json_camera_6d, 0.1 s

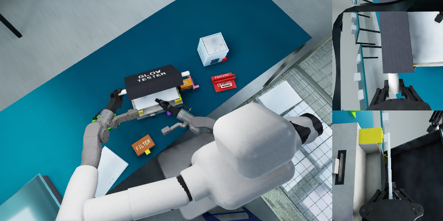R -50 -53 1197, -84 -51 17, 0 -31 -95, 5. L -213 -85 1058, 25 -71 66, 15 70 70, 23. Camera 1263, 1 -27 -96
{"right": {"position": [-0.050, -0.053, 1.197], "rotation": [-0.536, 0.802, -0.263, 0.002, -0.311, -0.951], "gripper": 0.005}, "left": {"position": [-0.213, -0.085, 1.058], "rotation": [0.958, 0.074, -0.277, 0.148, 0.699, 0.700], "gripper": 0.023}}

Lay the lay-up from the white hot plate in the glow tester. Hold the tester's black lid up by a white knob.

{"right": {"position": [-0.049, -0.053, 1.201], "rotation": [-0.541, 0.799, -0.263, -0.007, -0.317, -0.948], "gripper": 0.000}, "left": {"position": [-0.213, -0.085, 1.058], "rotation": [0.958, 0.074, -0.277, 0.148, 0.698, 0.701], "gripper": 0.023}}
